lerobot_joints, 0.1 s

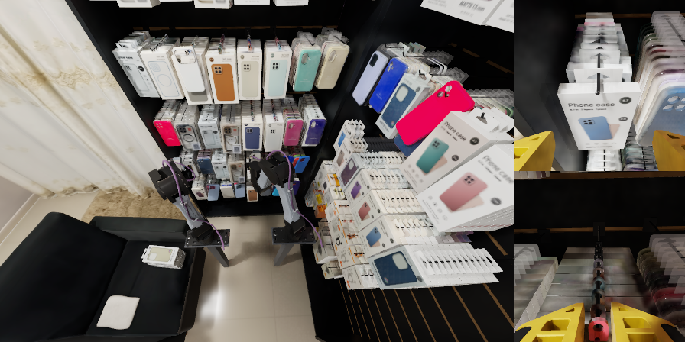R joints 32 123 43 75 31 3, 455 -30 394, 100 1 -8, 1 -100 0, 13. L joints 37 105 34 49 31 12, 389 396 387, 94 6 -33, 7 -100 0, 61. Camera -256 -7 1181, 61 -3 -80, -4 -100 2
{"right_j1.pos": 31.6, "right_j2.pos": 123.5, "right_j3.pos": 43.4, "right_j4.pos": 74.6, "right_j5.pos": 31.1, "right_j6.pos": 2.6, "right_grip.pos": 14, "left_j1.pos": 36.6, "left_j2.pos": 104.7, "left_j3.pos": 33.6, "left_j4.pos": 48.9, "left_j5.pos": 31.0, "left_j6.pos": 11.8, "left_grip.pos": 66}

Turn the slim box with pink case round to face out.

{"right_j1.pos": 31.9, "right_j2.pos": 120.9, "right_j3.pos": 43.1, "right_j4.pos": 67.6, "right_j5.pos": 31.3, "right_j6.pos": 4.3, "right_grip.pos": 0, "left_j1.pos": 36.6, "left_j2.pos": 104.7, "left_j3.pos": 33.6, "left_j4.pos": 48.9, "left_j5.pos": 31.0, "left_j6.pos": 11.8, "left_grip.pos": 66}
